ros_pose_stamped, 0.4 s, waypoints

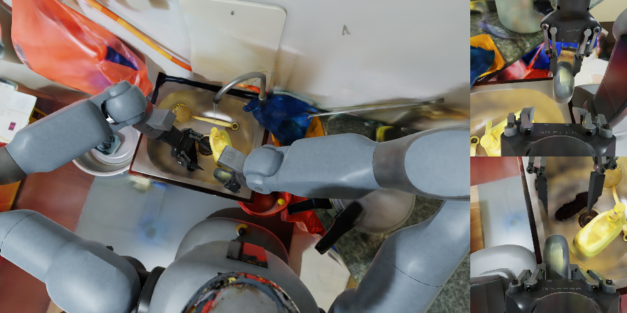R 281 81 138, 0 30 -96, 98 -21 -6, 32. L 317 160 162, -15 -63 -76, -99 16 7, 61. Camera 150 30 1061, 21 5 -98, 23 -97 0
right_pose: {position: {x: 0.2806, y: 0.0814, z: 0.1377}, orientation: {x: -0.772, y: -0.618, z: -0.094, w: 0.117}}
right_gripper: {position: 0.0320}
left_pose: {position: {x: 0.3167, y: 0.1597, z: 0.1622}, orientation: {x: 0.619, y: -0.705, z: 0.197, w: 0.283}}
left_gripper: {position: 0.0607}

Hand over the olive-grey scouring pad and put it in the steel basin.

right_pose: {position: {x: 0.2807, y: 0.0814, z: 0.1377}, orientation: {x: -0.772, y: -0.618, z: -0.094, w: 0.116}}
right_gripper: {position: 0.0206}
left_pose: {position: {x: 0.2986, y: 0.1370, z: 0.1679}, orientation: {x: 0.599, y: -0.715, z: 0.191, w: 0.306}}
left_gripper: {position: 0.0618}
